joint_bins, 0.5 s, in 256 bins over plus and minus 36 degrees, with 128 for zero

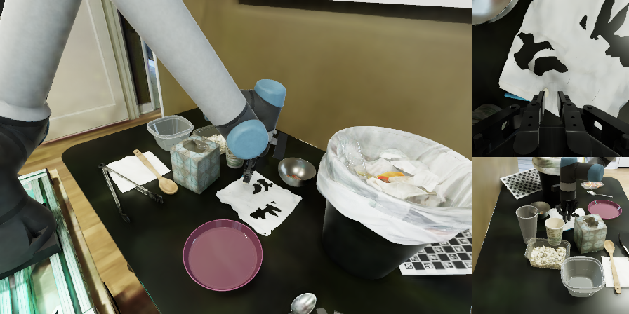R joints -205 -56 112 -141 -82 29, 557 -83 54, -2 15 -99, -81 -58 -7, 18. Camera 133 -492 528, 55 61 -57, 76 -64 5

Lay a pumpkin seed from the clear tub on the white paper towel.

129 130 127 128 130 124 53
